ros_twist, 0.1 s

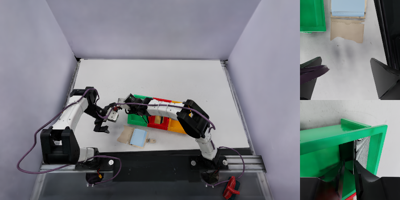R 329 64 65, 59 20 -78, 81 -16 57, 15. L 179 217 136, -15 -65 -74, -97 23 -1, 90. Camera -169 17 957, 52 -1 -86, 0 -100 1

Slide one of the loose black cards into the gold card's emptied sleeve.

right_twist: {linear: {x: 0.000, y: 0.000, z: 0.000}, angular: {x: 0.00, y: 0.00, z: 0.00}}
right_gripper: {position: 0.016}
left_twist: {linear: {x: 0.000, y: 0.000, z: 0.000}, angular: {x: 0.00, y: 0.00, z: 0.00}}
left_gripper: {position: 0.089}
